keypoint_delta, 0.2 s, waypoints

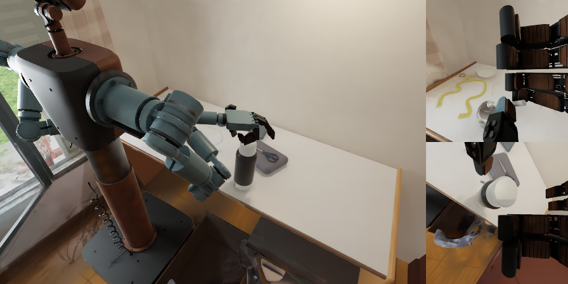R 137 631 739, 0 100 0, -92 0 39, 123, tips -76 -49 122, -114 -186 107, -91 -202 100, -14 -81 61, 5 -92 52. L -274 705 956, -13 59 80, 94 -19 30, 2, tips -71 85 97, -68 103 101, -38 89 79, -12 82 61, 8 92 53. Camera 928, 0 67 75, 100 0 0

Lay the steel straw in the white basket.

R499500502506499500496500501t501500500i500501500m500501501r500500500l500500500 L498491500494499501503497503t500500500i500500500m500500500r500500500l500500500
